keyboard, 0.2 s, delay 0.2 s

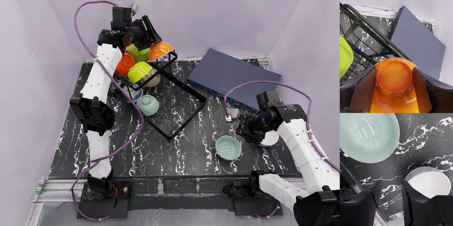R 299 710 308, -28 94 20, 37 -9 92, 30. L -78 529 674, 46 47 75, 79 -60 -11, 53. Camera 850, -2 86 51, 100 2 0

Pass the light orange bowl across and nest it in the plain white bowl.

R> a15 r9 i1 e1 j3 x1 L> d5 r18 s11 i1 q2 l5 x18
